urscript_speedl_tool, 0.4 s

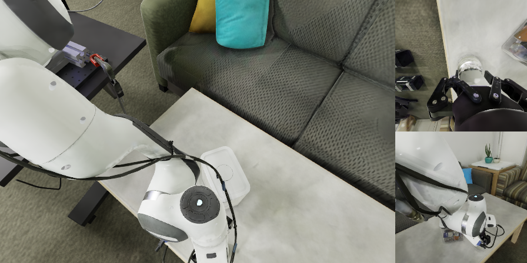R 52 761 71, 13 99 -11, 65 0 76, 78. Camera 814, 0 85 52, 100 0 0

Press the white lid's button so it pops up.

speedl(in_tool([-0.011, 0.000, -0.070, 0.00, 0.00, -0.01]), a=5)
rq_move(29)
